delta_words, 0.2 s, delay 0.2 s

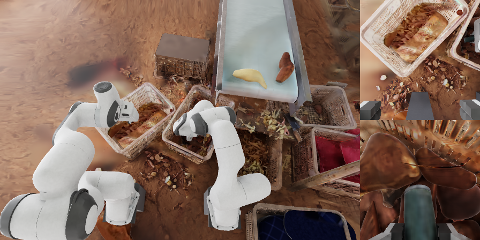R 73 1391 628, -13 99 -2, 1 2 100, 30. L -300 902 461, -1 100 -3, 100 1 -4, 78. Camera 1535, 1 89 46, 100 -1 0

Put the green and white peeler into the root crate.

R left 2 down 7 away 7 tipaway 1 close 30
